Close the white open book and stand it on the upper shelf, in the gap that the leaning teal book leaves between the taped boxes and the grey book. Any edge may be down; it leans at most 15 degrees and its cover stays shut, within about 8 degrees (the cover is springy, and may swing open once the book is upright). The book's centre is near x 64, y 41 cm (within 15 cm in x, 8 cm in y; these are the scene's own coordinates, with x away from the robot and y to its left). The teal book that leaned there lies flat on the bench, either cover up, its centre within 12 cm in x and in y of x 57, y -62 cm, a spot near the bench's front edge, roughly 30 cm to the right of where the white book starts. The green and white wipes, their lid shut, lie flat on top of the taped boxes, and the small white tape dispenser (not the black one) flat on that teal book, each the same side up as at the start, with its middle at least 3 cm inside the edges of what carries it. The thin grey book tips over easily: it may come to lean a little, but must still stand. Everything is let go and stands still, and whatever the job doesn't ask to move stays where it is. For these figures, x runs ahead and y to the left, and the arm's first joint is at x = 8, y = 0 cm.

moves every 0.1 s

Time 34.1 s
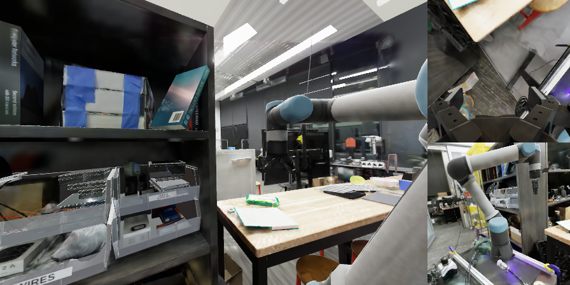C499 R560538394499600499596501472085

R487487494506496504475
R474473489511492508475
R462461483516488512475
R454452478520485515490
R450447475521484516485
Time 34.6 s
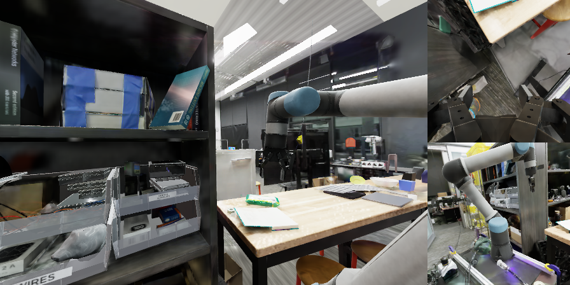C499 R552530391490599510597512481061

R449445474522483517500
R448444473523483517500
R448443472523482518500
R448442472523482518500
R449441472523482518500
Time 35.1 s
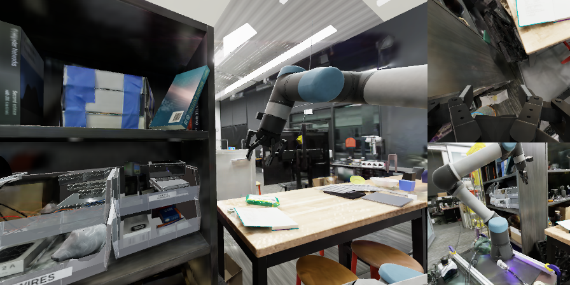C499 R537514383469591529595532503060

R450441471523482518500
R451440471523482518500
R452440470522482518500
R453440469522482517500
R454440469522482517500
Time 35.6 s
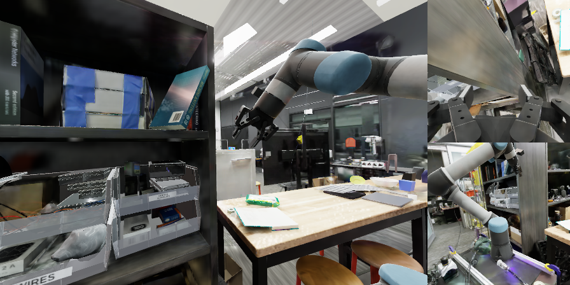C499 R522496375447574541585545529060

R455439468522482518500
R457439468522481518500
R458439467521481518500
R460439467521481518500
R461438467521481518500
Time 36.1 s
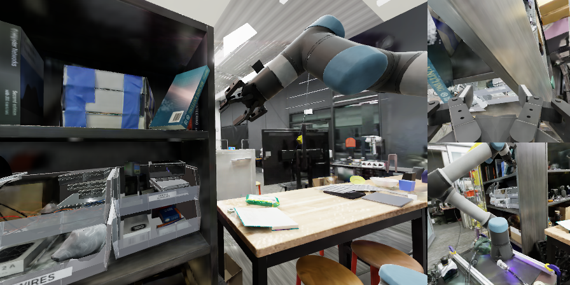C499 R509476366426552543567550555060

R463438467520481518500
R464438467520480518500
R473454475515485513500
R482470483510490509500
R490484490505494505500
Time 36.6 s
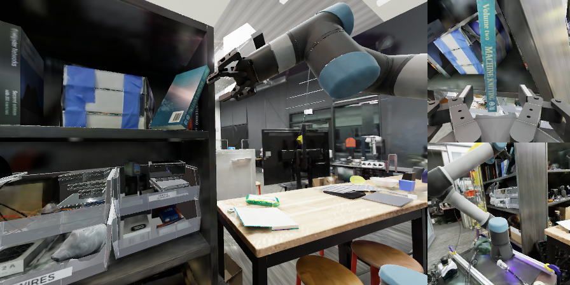C499 R500460358413532537549547574060

R495493495502497502500
R497498498
hold
hold
hold
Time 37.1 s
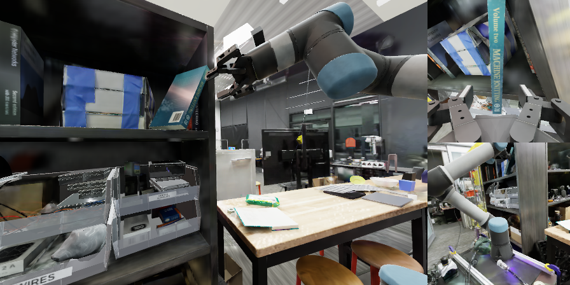C499 R499459357412530536547547575060

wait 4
R497501503
R487504511
R471508520
R455512525500499500500
R445516525
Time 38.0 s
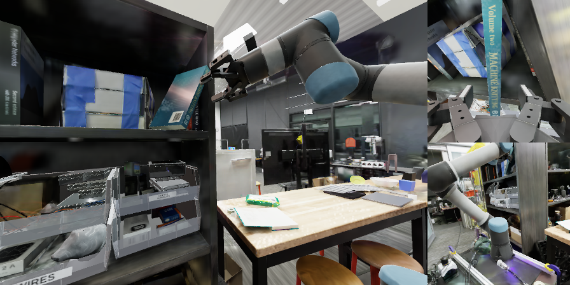C499 R493461361412531536547547575060

R448515519
R461511512
R475507506
R487503503
R494501501
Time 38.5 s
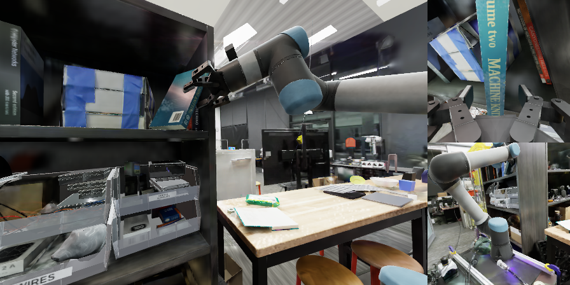C499 R482464365411531535546547575060

R498500500
hold
hold
hold
hold
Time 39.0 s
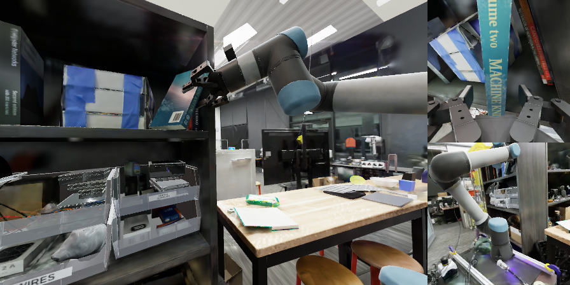C499 R481464365411530535546547576060

R501500500500500500460
R501500500500500500460
R501500500500500500460
hold
R500500500500500500460
